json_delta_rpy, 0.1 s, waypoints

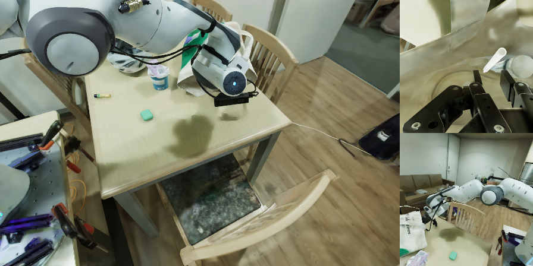R 824 190 60, 42 74 -53, -90 42 -13, 29. Camera 361 -421 590, 31 55 -78, 87 -49 0

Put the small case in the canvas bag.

{"arm": {"position": {"x": -2.3, "y": 0.7, "z": 0.0}, "rotation": {"roll": -0.5, "pitch": 0.5, "yaw": 0.4}, "grip": 0.33}}
